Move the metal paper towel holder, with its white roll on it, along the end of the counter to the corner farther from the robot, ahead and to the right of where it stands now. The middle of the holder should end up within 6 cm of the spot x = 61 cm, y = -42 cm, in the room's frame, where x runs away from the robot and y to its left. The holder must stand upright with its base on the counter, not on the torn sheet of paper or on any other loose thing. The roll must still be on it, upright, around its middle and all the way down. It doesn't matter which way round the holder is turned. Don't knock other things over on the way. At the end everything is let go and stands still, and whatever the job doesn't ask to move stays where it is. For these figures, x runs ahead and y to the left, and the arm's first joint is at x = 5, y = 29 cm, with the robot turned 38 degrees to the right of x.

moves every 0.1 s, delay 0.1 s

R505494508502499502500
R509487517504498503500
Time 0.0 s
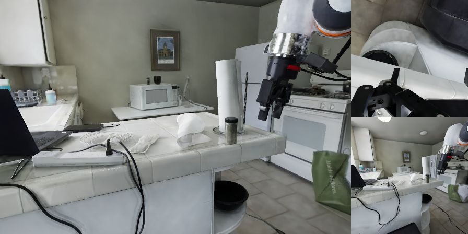C512 R564537391482598503427489432087e672436328

R518475531508496507500
R527464543512493509500
R536453552515492511500
R543448553517491512500
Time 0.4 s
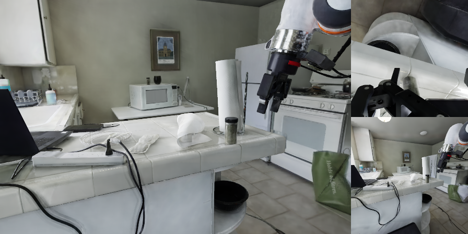C512 R566532399477597507430488429087e675437327

R545447552518491513500
R544448551518491513500
R540450552518491513500
R537452554518491512500
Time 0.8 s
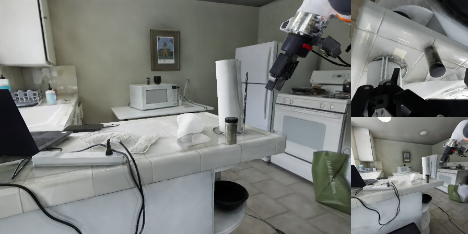C512 R576517417463591519437491423087e685440322

R530456554517491511500
R524460555516491510500
R515469541512493507500
R507477527508494505500
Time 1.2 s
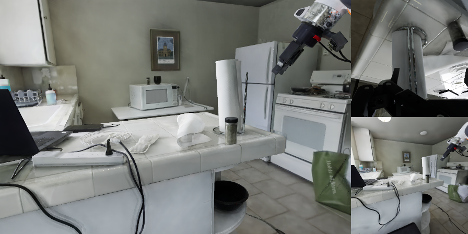C512 R585505434451582530443496418087e691443322

R500484515506495503500
R497488511505496502500
R498490510504497502500
R499490512504497502500
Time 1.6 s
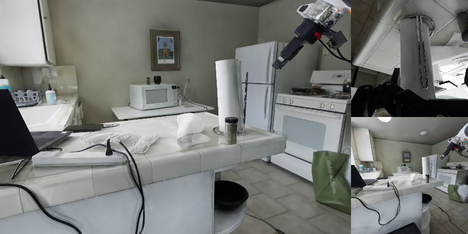C512 R587502439447579532446498416087e693443324

R499491512503497502500
R499492510503497501500
R498494507502498501500
R497495506
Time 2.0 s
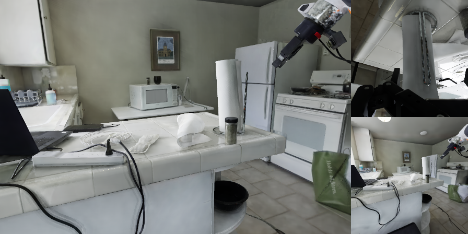C512 R587500440446577533447499415087e693443325

R497495505
R497496505
R498496505
R498498504
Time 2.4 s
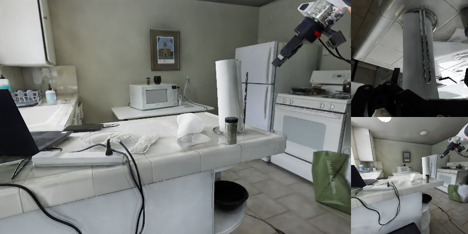C512 R587499441445577533448499415087e694443325

R499499503
hold
hold
hold
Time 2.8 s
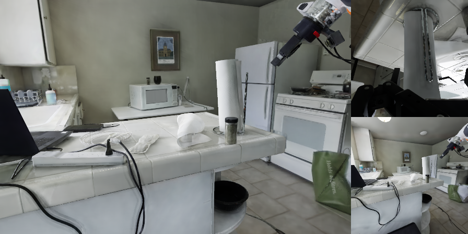C512 R586499442445577533448500414087e693443326

hold
hold
R490506502500501500478
R481513505500503500478
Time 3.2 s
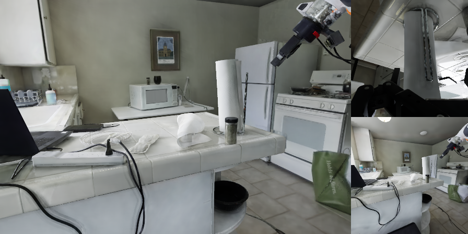C512 R586499442445577533448500414087e692442327

R470521510500504500479
R464527512499506499495
R467526511498506499500
R469522511498506499500
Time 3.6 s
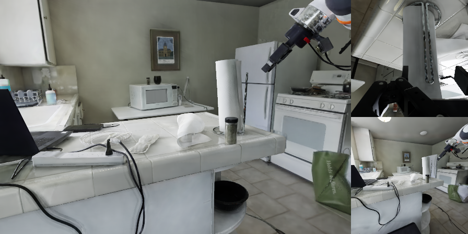C512 R579504445445576535447501415066e688440331

R473515512498506500500
R477509511499505500500
R482505507499505501500
R485504506498504501500
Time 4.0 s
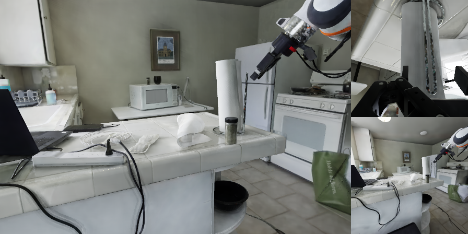C512 R572510448447577537445502417066e679436337

R487503504498503501500
R488502503498503501500
R488502504499503501500
R490502503499503501500
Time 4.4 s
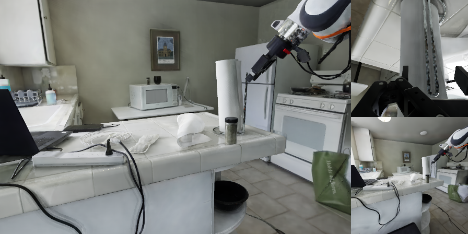C512 R569511450448577537444502417066e675435340

R490502503498503501500
R490502504498503501500
R491500503498503501500
R493500502498503502487
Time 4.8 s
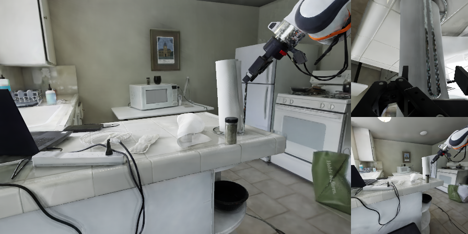C512 R567512451448577537444502417066e673435341

R495499500498503502487
R497499499499502502488
R498499499
R499499499
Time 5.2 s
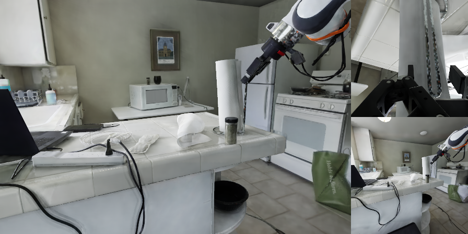C512 R566512452448577537443502418053e672435342

hold
hold
hold
hold
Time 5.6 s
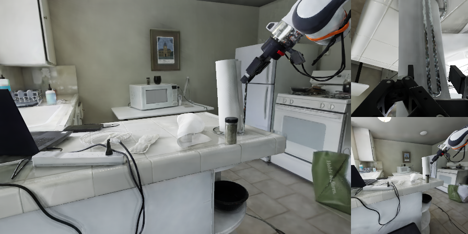C512 R565512452448577537442500418053e672435342

hold
R500500499500500500460
R500500499500500500460
R500500499500500499460
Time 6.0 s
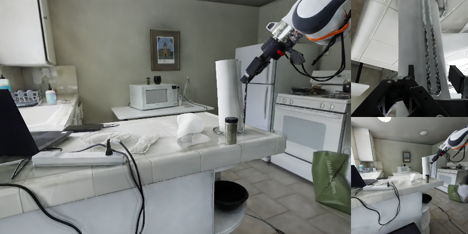C512 R565512452447576537442500419044e672435342

R501500499500500499464
R501500499500500499480
R501500499500500499484
R501500499500500499484
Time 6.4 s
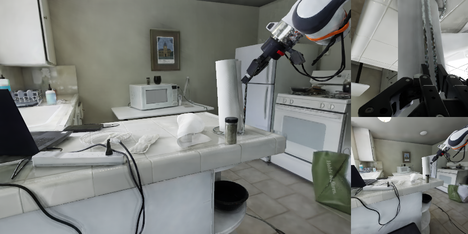C512 R565512452447576537442500419017e672435342

R501500499500500499484
hold
hold
hold
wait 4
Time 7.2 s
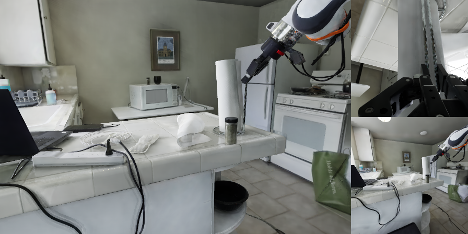C512 R565512451448577537442500419017e672435342

hold
R501491501
R501483502
R499476510500501500490
R497471518
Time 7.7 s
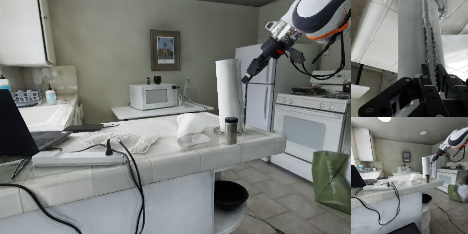C512 R566511451449578537442500419017e671435342

R492470531502504502490
R487473542502505503490
R482481552502506502490
R478489558502506502490
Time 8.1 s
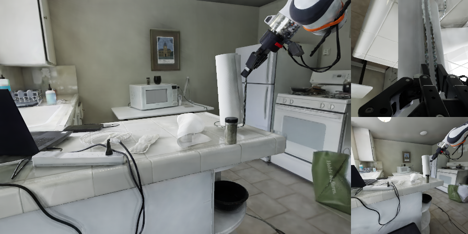C512 R566505457450578538440500420017e669435343

R478493553501505502490
R474494553501505503490
R471492552501505503490
R471489550501504504490
